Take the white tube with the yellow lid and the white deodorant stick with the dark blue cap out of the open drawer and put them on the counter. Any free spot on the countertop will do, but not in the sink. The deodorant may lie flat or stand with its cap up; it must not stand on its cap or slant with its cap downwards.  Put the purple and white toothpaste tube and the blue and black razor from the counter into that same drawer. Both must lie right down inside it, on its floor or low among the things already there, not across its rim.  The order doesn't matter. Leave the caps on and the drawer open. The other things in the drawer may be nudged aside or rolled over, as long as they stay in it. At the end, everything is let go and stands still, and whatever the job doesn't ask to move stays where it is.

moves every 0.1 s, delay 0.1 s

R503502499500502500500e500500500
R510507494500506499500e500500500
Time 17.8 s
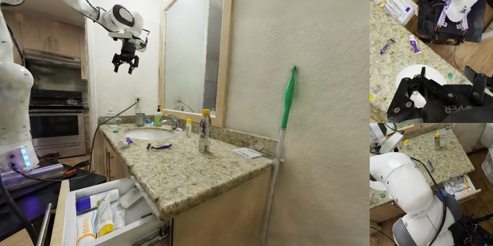C508 R412467462482596476404489526084e343404391

R521514487500513497500e501500499
R534524478500522495500e501500499
R546533468501530493500e501500498
R554542456501537492500e502500497
R557548445500543492500e502500496
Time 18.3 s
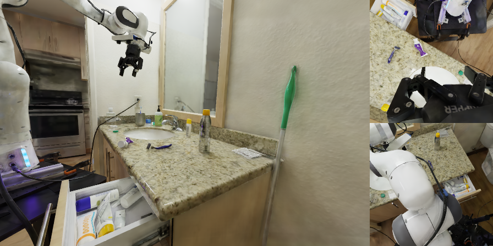C508 R422474455482596480412493546084e344405391

R557553434500549491500e502500495
R555557424500553490500e502500495
R550559414500557490500e501500494
R542560405500559490500e501500493
R533561398500561490500e501500492
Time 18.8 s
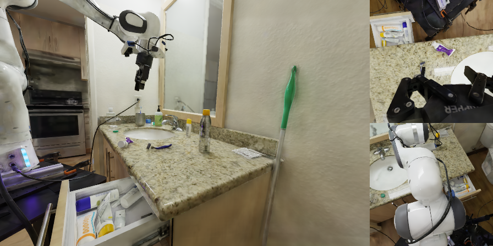C508 R446494425483598490457502590084e347405390

R522560394500561490500e500500491
R511558394500561490500e500500491
R500554397499560491500e499500491
R491550403499557491500e499500491
R483545411499553492500e498500491
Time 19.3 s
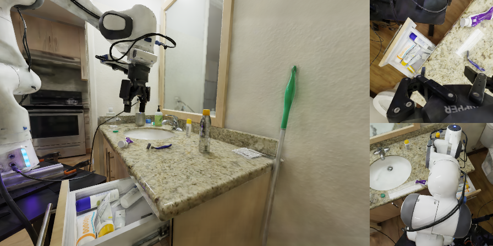C508 R454516381490600498533505594084e349405386

R478540421499549492500e497500492
R476534433499543493500e497500493
R477528447500536494500e497500495
R481521462500529495500e497500497
R488514477500520496500e498500499
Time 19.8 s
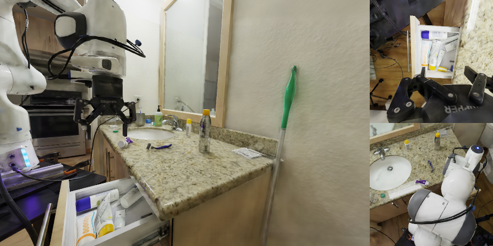C508 R446530350497600500579502561084e349405382

R494507491500512497500e498500501
R499503500500506498500
R501501503500504498500
R501500503500503498500
R501500502500502498500
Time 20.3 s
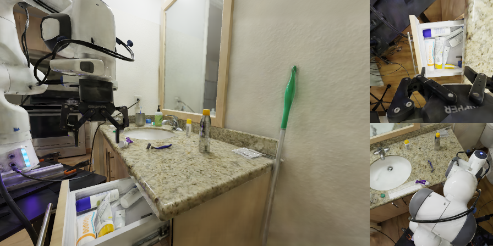C508 R443533346498600500586501551084e349405382

R500501501
hold
hold
hold
R499498500
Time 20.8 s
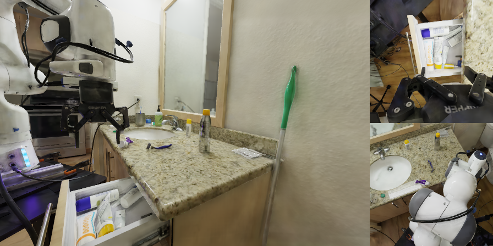C508 R444533346500600500587500550084e349405382

R499498500
R499498500
R499498501
hold
hold
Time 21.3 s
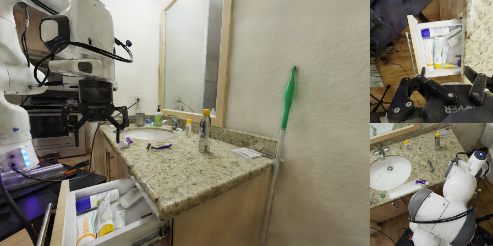C508 R444533346500600500587500550084e349405382

hold
hold
hold
R501507500500500500460
R501514500500501500460
R503534499500501500462
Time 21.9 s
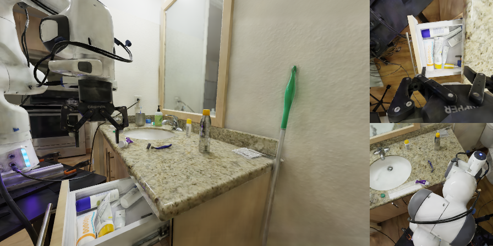C508 R443533346500600500587500550077e349406382

R505552499500501500471
R507569498501501500481
R508578498501502500490
R509580497
R509578496
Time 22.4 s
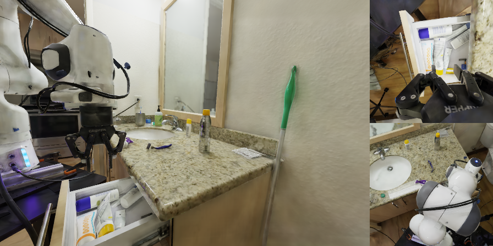C508 R443551347502600500587498548043e359409378

R509563496
R509548495
R510529494
R511515494
R510507494
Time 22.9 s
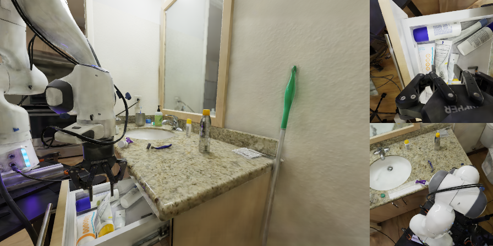C508 R443570347501600501588498548043e374416372

R509504494
R507505495
R506505495
R504506496
R503505496
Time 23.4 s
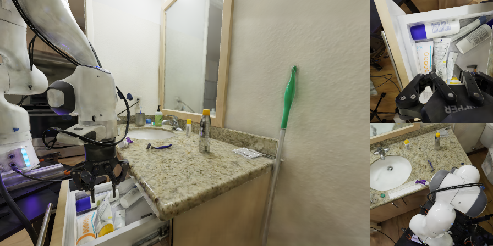C508 R445570347502600501588498547043e375417371

R501504497
R500501498
hold
hold
R499498500
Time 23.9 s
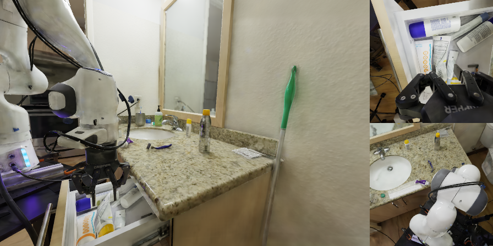C508 R446572346501600501588498547043e377418371

R499498501
R499498501
R499498501
R499498501
R499498501
R499498501
R499498501
R499498501
R499499501
R498499501
R498499501
R498500501
R498507501
R497514501
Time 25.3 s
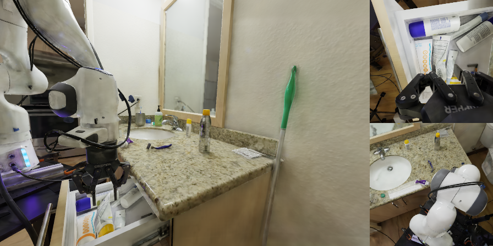C508 R446571346502600500588498548043e377418371

R497521501
R499527501
R501528500
R504527499
R506525498
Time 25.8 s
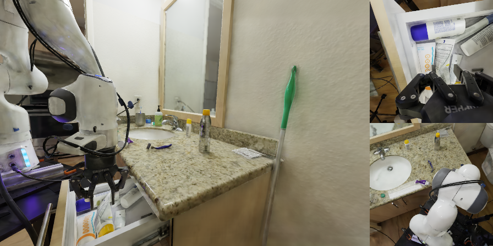C508 R444576346500600501588500548043e379419370

R508523497
R509522497
R510521497
R511520497
R511520498
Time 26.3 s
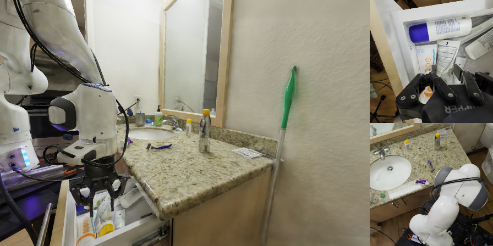C508 R443581347499600501588500548043e383422368

R511519498
R510518498
R509516497
R507514497
R506513496
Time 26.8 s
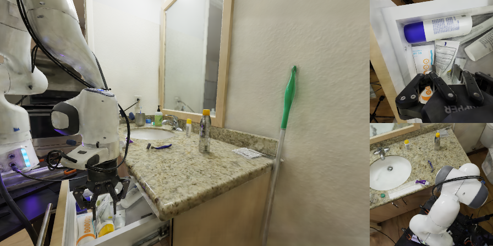C508 R445584347500600501588500548043e385425368

R505512496
R505512496500501499460
R505512496500501499460
R504511496500501499460
R504508497500501499464
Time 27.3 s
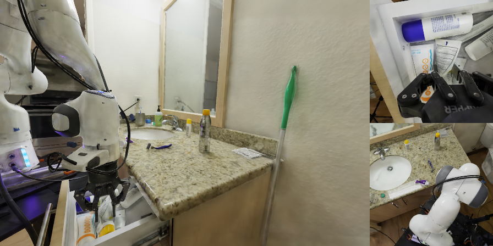C508 R446585347500600501588499547035e386425368

R502509499500500499464
R501509499500500500465
R501509499
R501509499
R501509499
R501509499
R501501499
R501493498
R501481497
R500469496
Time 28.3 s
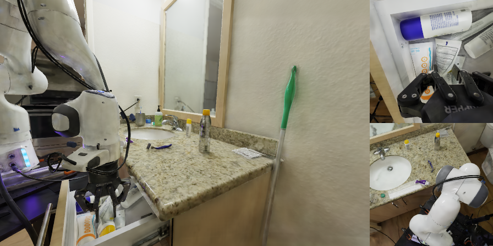C508 R446585346501600500588499547035e386425368

R499447496
R496427498
R494412499
R490405500
R489418500
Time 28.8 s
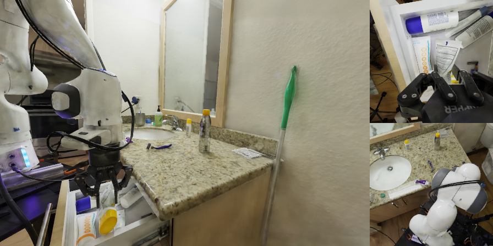C508 R449569344501600500589499546035e377418371

R485436503
R483462505
R483480507
R485490507
R487493506
